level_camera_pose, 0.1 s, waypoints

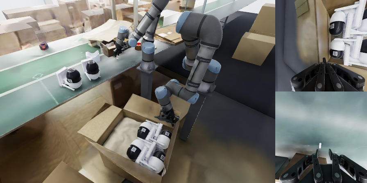R -224 706 1387, -30 94 19, -57 -2 -82, 44. L 257 867 611, 37 91 -17, -82 41 40, 0. Camera 756, 0 66 75, 100 0 0
R444676597470594519443498418044 L564717403537591483418541540000

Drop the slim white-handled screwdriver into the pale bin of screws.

R447677599473594521439500421044 L564717403537591482418541540000
